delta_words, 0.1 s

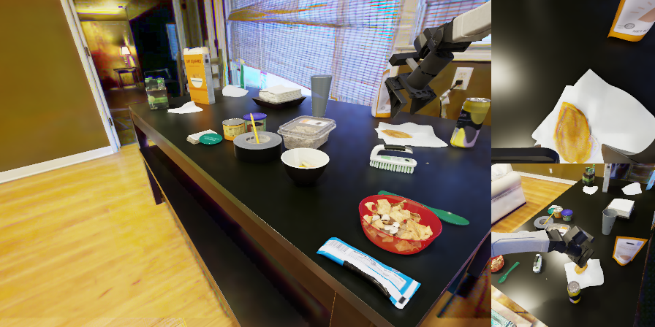R 508 240 772, -14 81 57, 97 -1 25, 73. Camera 324, -3 45 89, 100 6 0

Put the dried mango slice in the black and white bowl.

R left 3 down 8 near 4 tipnear 1 ccw 1 tipleft 1 open 1
